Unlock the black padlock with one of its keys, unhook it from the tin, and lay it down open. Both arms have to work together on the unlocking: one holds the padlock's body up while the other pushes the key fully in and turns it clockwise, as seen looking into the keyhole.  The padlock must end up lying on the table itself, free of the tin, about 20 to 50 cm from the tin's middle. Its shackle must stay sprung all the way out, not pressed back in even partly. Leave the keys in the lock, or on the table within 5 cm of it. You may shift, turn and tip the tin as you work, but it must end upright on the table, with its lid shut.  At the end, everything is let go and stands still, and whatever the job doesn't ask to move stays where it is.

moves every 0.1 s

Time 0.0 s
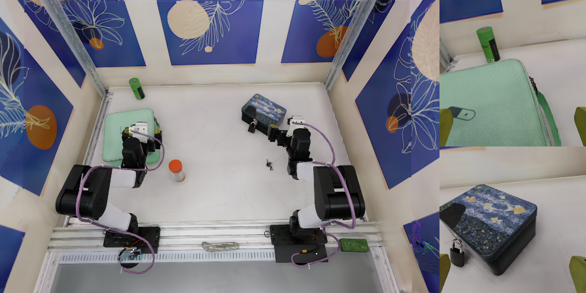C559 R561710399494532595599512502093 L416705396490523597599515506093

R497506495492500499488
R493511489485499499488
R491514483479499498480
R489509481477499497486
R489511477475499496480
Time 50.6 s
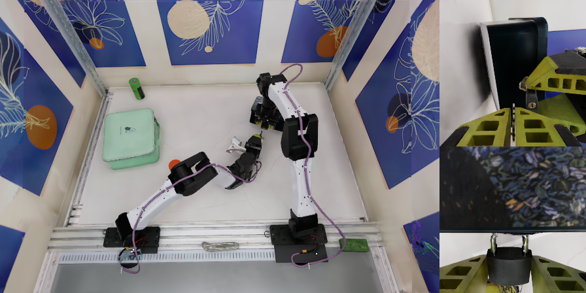C559 R544723407502600500593498463031 L533725400535500594504400498001

R497501499 L503487500503501495500
R497501499 L504490500502501497500
R498501499 L503493501502501498500
R498502498 L502496500
R499503498
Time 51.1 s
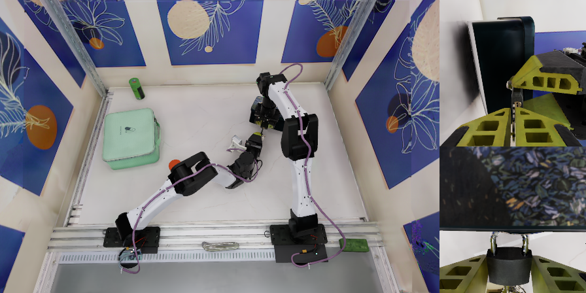C559 R543722407501600501593499463031 L534722401535496594500400495001

R500503498 L501502500
R500503498 L501503500
R501503498 L501503500
R501502498 L501502500
R501502498 L502501500
R501502498
R501502499 L502500500
R501502498
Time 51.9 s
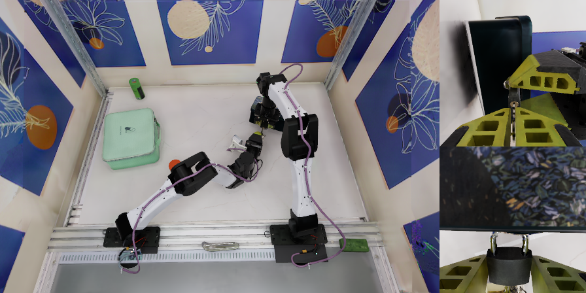C559 R543722407500600501593500463031 L534721401534495594499400495001

R501502499
R500502498 L501502500
R501502498 L501502500
R500502499 L501502500
R500502499
R500502499 L501502500
R500502499
R500502499
R500502499
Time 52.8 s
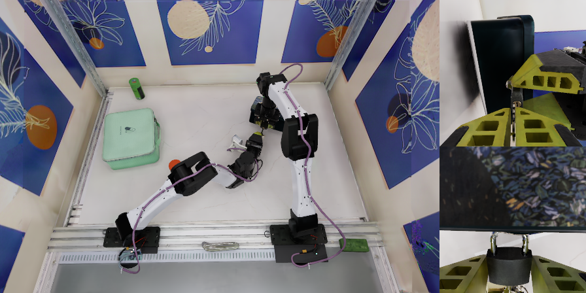C559 R543722407500600501593500463031 L534722401535496594500400496001

R500502499
R500502499
R500502499
R500502499
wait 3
L500499501
L500498501
L501498501
L501498500
L501498500
L501498500
L501498501
L501497501
L500498500
hold
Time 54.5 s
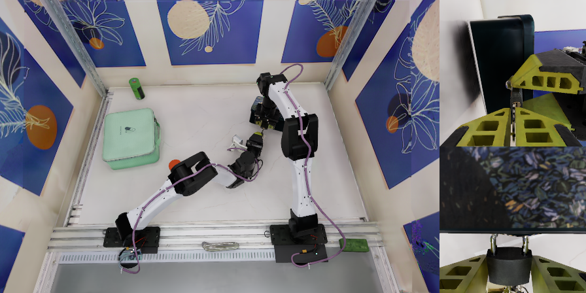C559 R543723407500600500593500463031 L535722401535496594501400496001

hold
hold
L500498500
L501497500
L501497500
L501497500
L501496500
L501496500
L501496500
L501496500
L500497500
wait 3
L500499502
L502499505
L504498509
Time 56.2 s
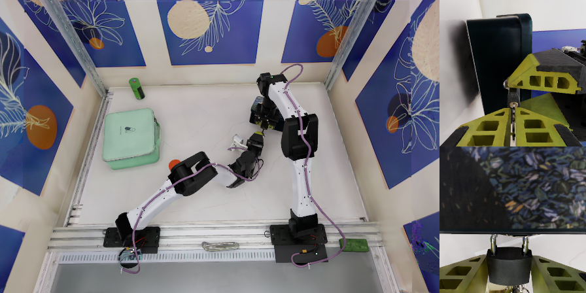C559 R543723407500600500593500463031 L535721401535496594501400496001

L506498510
L505498511
L505498512
L504498513501501496500
L503498514502501495500
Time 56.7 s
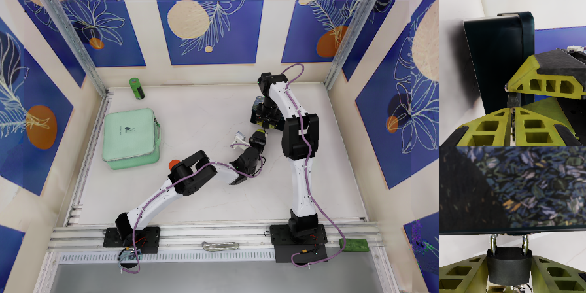C559 R545723407502600500593499462031 L537721404535500594505400498001

R498500499 L502498511502501495500
R497500498 L501498510502501495500
R496500496 L500498509502501495500
R496500496 L500499508502501495500
R496500496 L500498508503501494500
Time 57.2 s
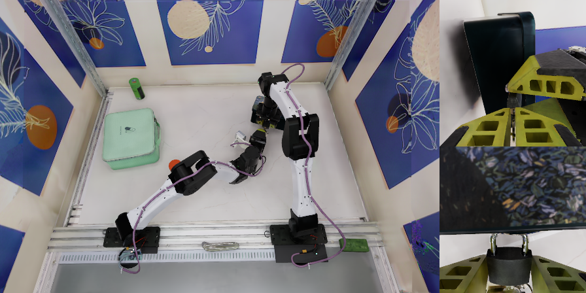C559 R545723408502600502592499462031 L538721405534500594505400498001

R497500496 L500498508503501494500
R496500495 L500500500500500500500
R496500493 L500500500
R496500493498499502490
R496500493498499502490
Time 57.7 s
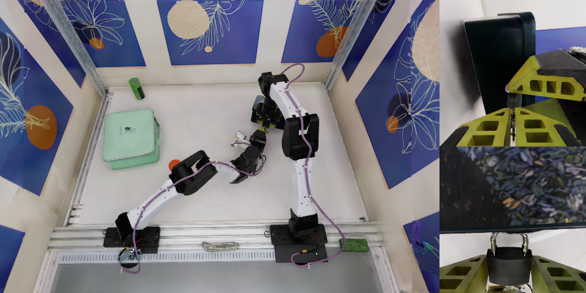C559 R545723409502600502592499462031 L538721405534500594505400498001

R496499494
R496497494 L500498500
R496497494 L500498500
R496497494 L500497500
R496497494 L499498500
R496497494 L500497500
R496497494 L500498500
R496497494 L500498500
R496497494 L500498501
R496497494 L501498503
R496497494 L502498505
R496497494 L502498507
R496497494 L503498508
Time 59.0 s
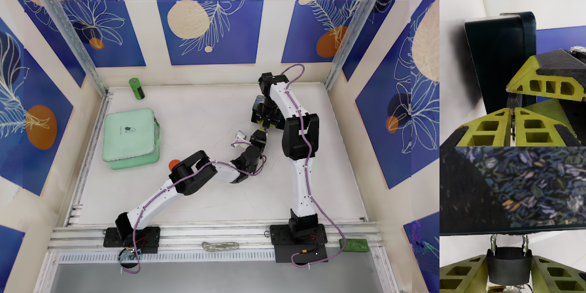C559 R545724409502600502592499462031 L538722405534501594506400499001

R496497493 L503499509
R495497493 L502499509
R494497492497499502490 L501499508502500497500
R493497492497499502490 L500499508502500497500
R492497491497499502490 L500499508
